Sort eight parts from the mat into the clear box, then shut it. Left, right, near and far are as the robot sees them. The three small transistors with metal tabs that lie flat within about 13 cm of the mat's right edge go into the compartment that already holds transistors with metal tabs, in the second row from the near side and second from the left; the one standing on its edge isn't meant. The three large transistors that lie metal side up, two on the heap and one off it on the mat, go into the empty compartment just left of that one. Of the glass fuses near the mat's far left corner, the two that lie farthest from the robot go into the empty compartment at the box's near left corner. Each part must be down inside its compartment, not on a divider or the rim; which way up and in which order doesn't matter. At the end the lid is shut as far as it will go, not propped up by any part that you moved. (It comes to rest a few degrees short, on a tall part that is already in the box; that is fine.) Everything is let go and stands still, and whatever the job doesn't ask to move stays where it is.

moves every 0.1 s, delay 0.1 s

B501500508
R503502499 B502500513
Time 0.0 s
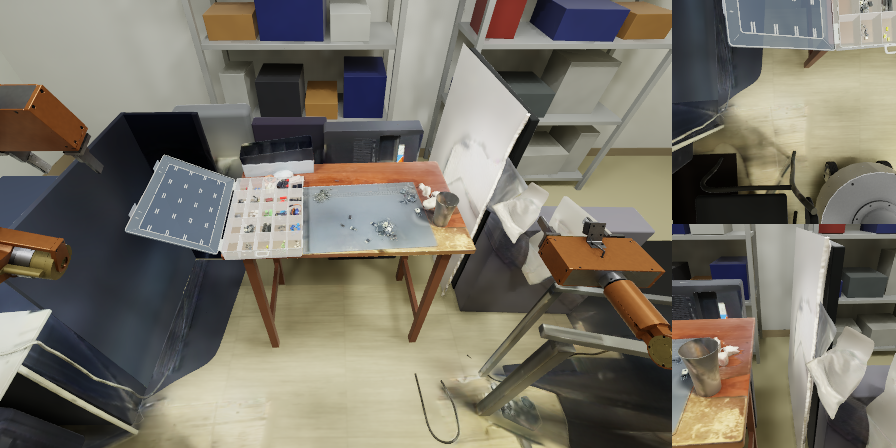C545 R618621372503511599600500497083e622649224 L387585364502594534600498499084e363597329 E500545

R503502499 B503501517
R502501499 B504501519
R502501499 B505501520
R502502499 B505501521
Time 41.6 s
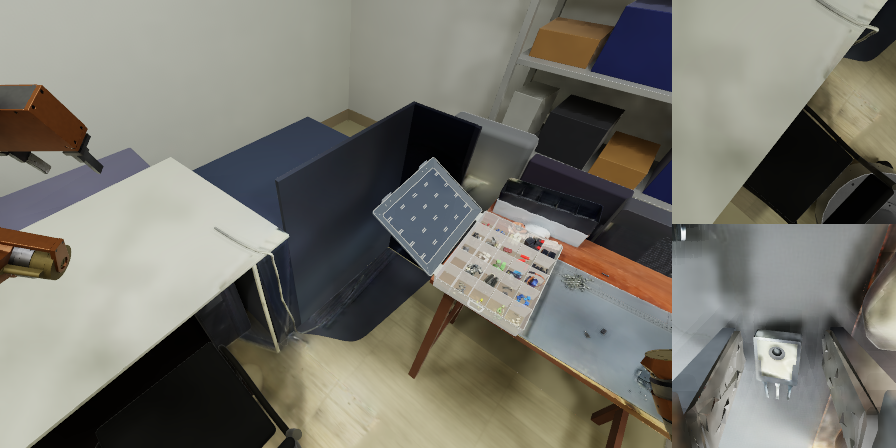C546 R708683302493599489584500446027e634631292 L389584362503594534600498497084e366596328 E500545

R500503499500499500484
R500502499500499500484
R498504496499499500494
R499502498
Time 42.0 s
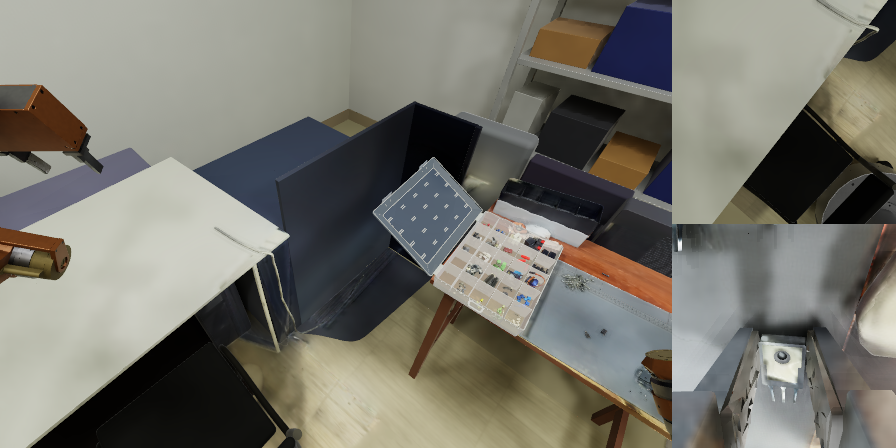C546 R709683302494599489585499447015e634631292 L389584362503594534600498497084e366596328 E500545

R499502499
hold
R500491501500500501507
R500480502
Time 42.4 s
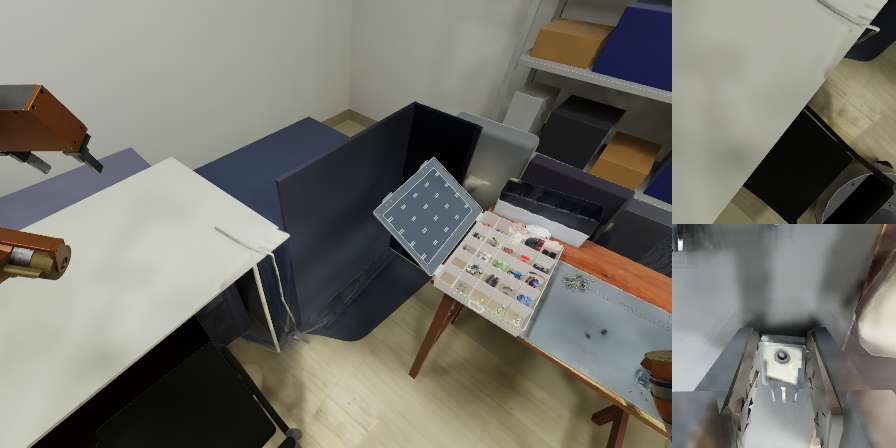C546 R708683302493599488585500447015e634631292 L389584362503594534600498497084e366596328 E500545

R495475503
R492473504
R489473505
R489474505
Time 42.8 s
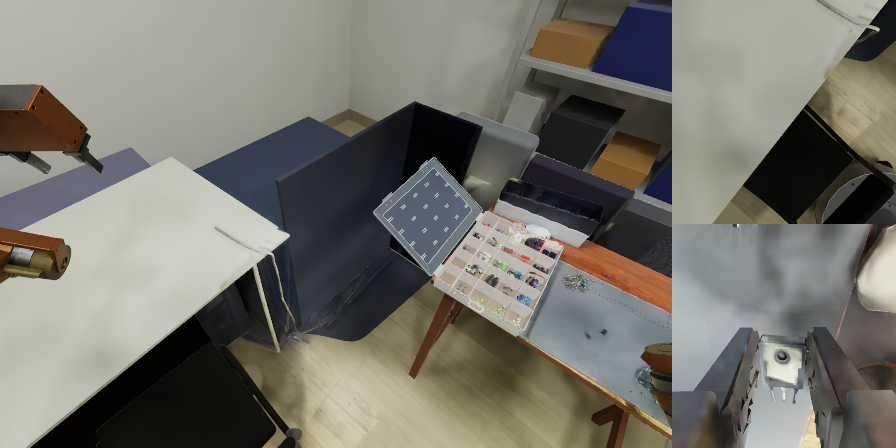C546 R706674303493599488585500447015e634629294 L389584362503594534600498497084e366596328 E500545

R494485503
R499496501
hold
hold
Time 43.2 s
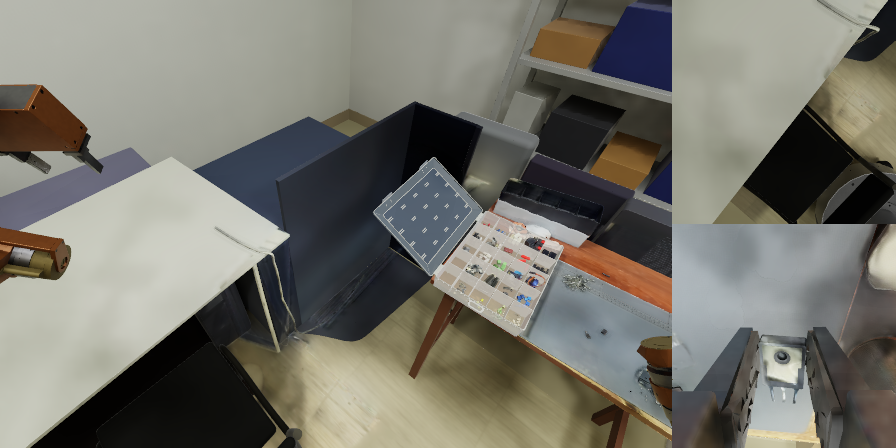C546 R704668304493599488585500448015e632628296 L389584362503594534600498497084e366596328 E500545

R498501505500499500500e497501501
R492501518501494499500e493501502
R483501537502488499500e487501505
R472501555503482500500e482500507
R461500569504478500500e478500509
R447499578504474500500e473500510
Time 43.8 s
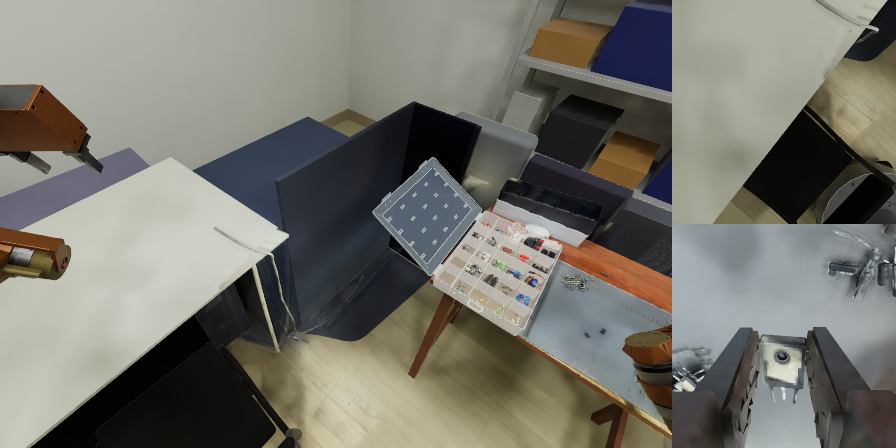C546 R693668326497600492595501470015e626628299 L389584362503594534600498497084e366596328 E500545

R432498582505470500500e469499510
R419498582505468500500e466499510
R407497577504468501500e466497510
R399496569504468501500e466496509
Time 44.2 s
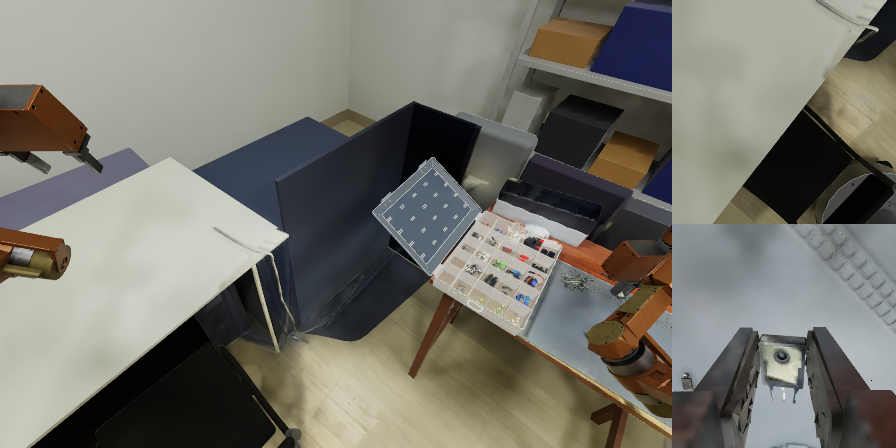C546 R666667357499600497600501509015e615628302 L389584362502594534600498497084e366596328 E500545

R395496557503468501500e466496507
R394497545502469500500e468496506
R399498532501471500500e471496504
R408499521501475500500e474496504
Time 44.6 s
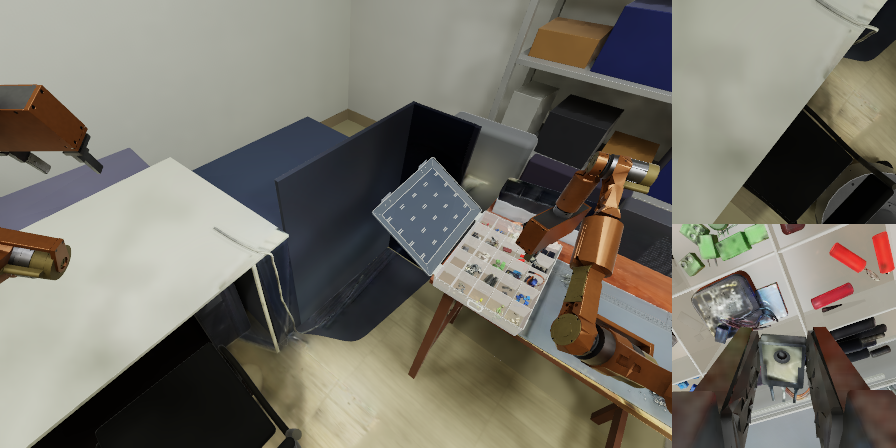C546 R623665380499600500585501552015e601626306 L389584362502594534600498497084e366596328 E500545

R420500513501479499500e477497502
R435501506500483499500e481497502
R454501502499487499500e487497502
R474501501499492499500e493498502
